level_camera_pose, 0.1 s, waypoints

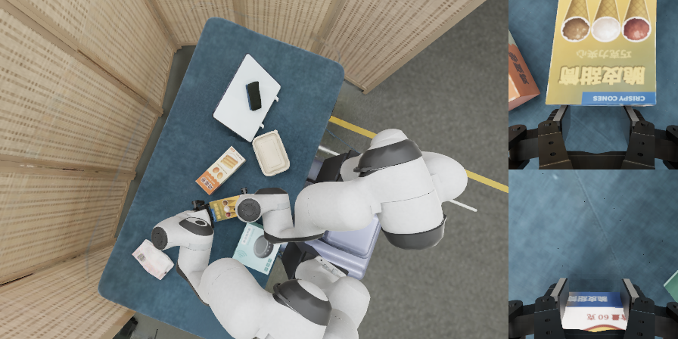R -26 1047 -88, -4 100 -2, 24 -1 -97, 45. L -190 1036 -126, 27 96 12, 29 3 -96, 45. Camera 1098, 0 100 5, 100 0 0
R493762228496600498524499403045 L452759218527596512529503404045

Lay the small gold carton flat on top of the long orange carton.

R496754228493600498525500403045 L458755218530595509530500405045
